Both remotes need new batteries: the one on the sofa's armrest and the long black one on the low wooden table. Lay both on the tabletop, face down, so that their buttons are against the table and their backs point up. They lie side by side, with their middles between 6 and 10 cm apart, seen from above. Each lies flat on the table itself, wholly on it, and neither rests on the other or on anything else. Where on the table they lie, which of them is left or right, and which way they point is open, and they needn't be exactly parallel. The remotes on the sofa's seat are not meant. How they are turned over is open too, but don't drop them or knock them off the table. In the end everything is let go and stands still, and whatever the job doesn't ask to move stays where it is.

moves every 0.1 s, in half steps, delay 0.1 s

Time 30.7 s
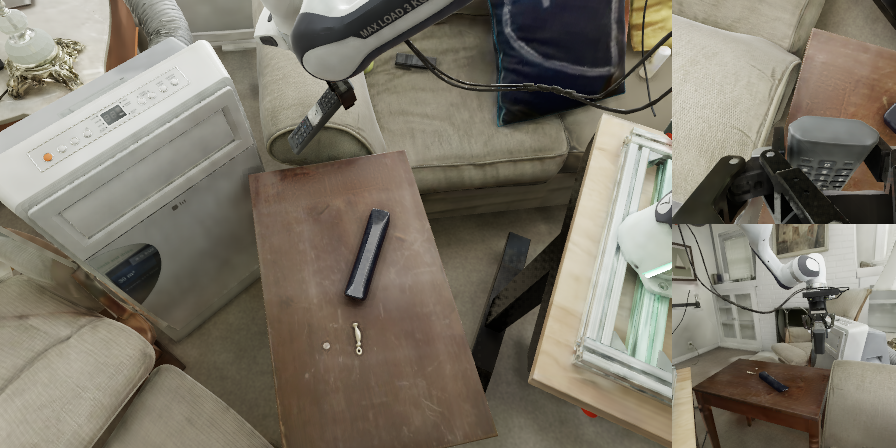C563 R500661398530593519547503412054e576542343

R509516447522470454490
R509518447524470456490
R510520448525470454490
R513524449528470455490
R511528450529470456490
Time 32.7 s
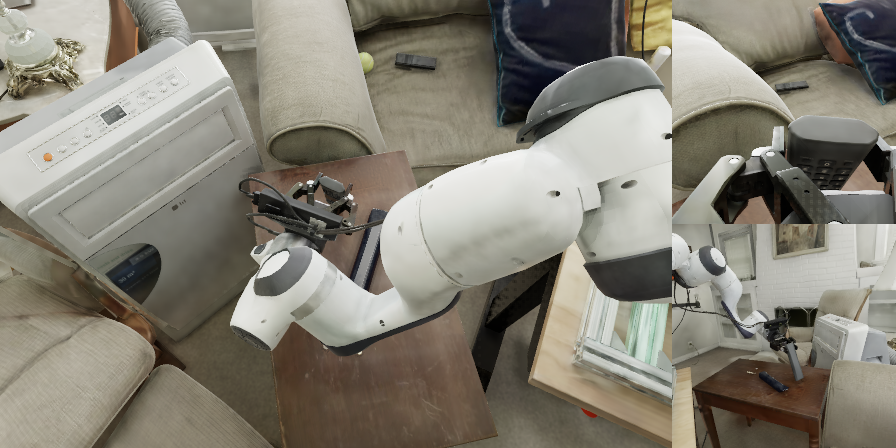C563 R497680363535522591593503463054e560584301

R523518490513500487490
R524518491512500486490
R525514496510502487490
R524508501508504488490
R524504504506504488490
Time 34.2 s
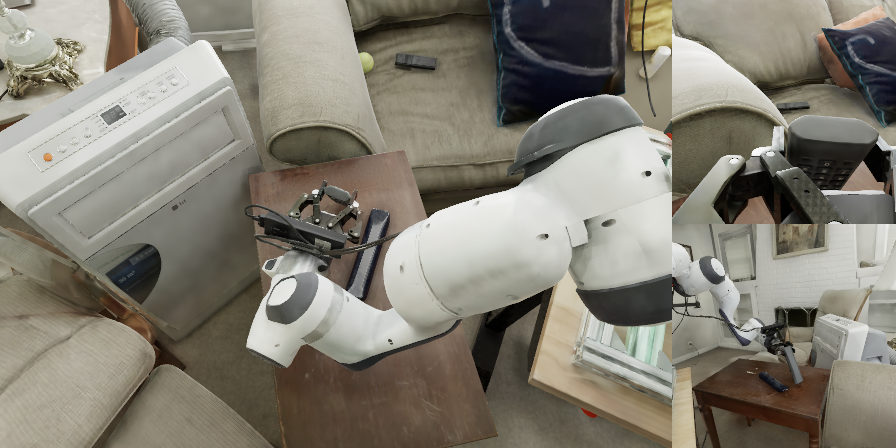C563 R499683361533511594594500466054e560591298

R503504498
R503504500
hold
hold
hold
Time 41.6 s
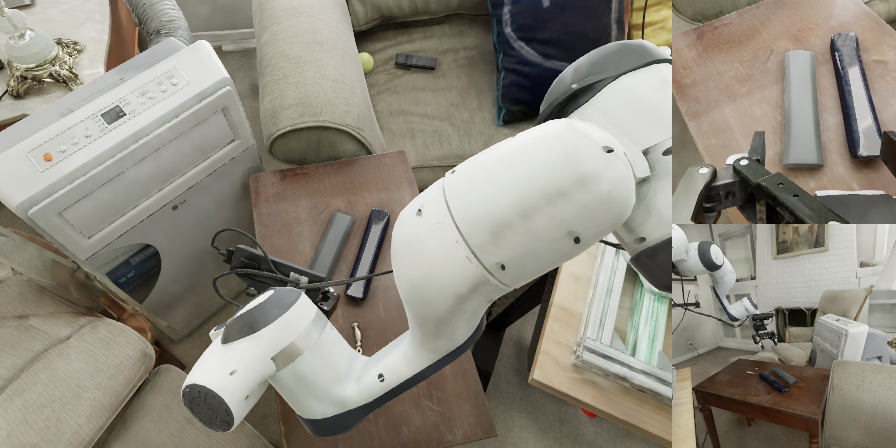C563 R484688319526567569594500465080e562576301

hold
hold
hold
hold
hold
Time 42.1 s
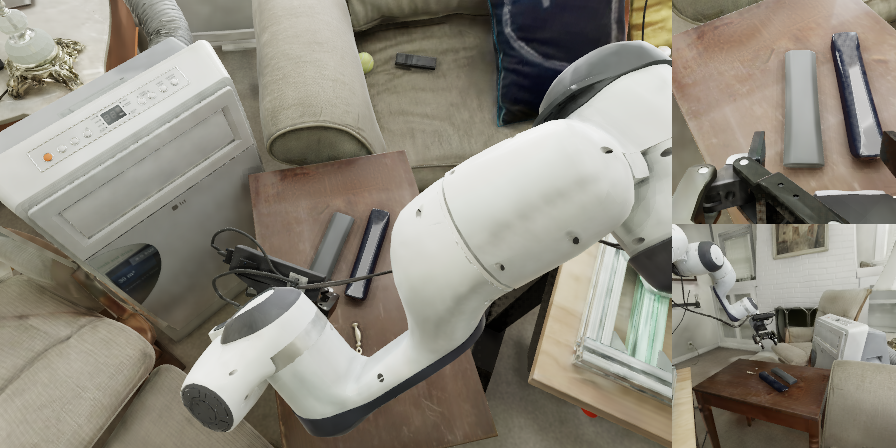C563 R483688319526567569594500465080e561576301

done
